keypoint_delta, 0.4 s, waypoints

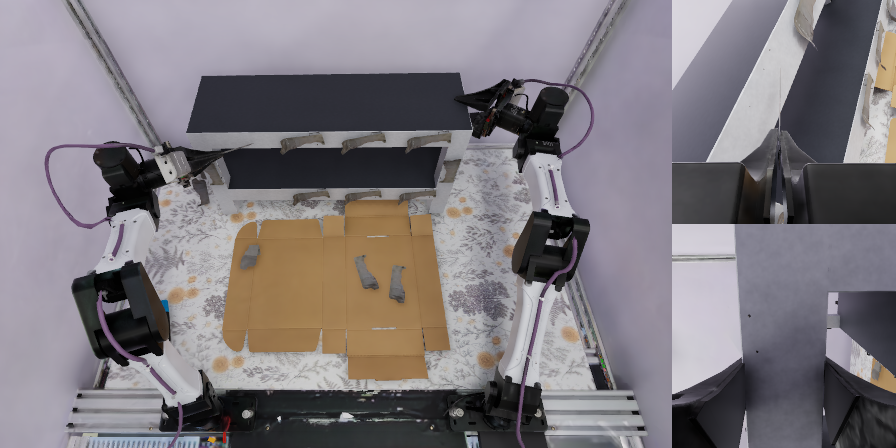R 269 672 727, -81 -1 58, -1 100 0, 50. L -268 657 581, 91 1 41, 33 59 -74, 2. Camera 977, -2 85 52, 100 2 0

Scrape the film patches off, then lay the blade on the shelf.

R500503500498544499499460498 L513512513500492497502507495
